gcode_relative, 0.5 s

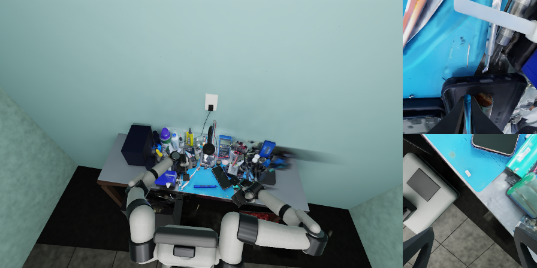R 318 -256 119, 18 18 -97, 70 -72 0, 84. L 515 108 31, 14 18 -97, -28 95 14, 7. Camera -100 -36 1203, 63 2 -78, 7 -100 3

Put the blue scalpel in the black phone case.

T1 G91 G1 X0.0 Y0.0 Z0.0 A0.0 B0.0 C0.0 S84.1
T2 G91 G1 X0.3 Y0.3 Z0.5 A0.0 B0.1 C0.0 S0.0
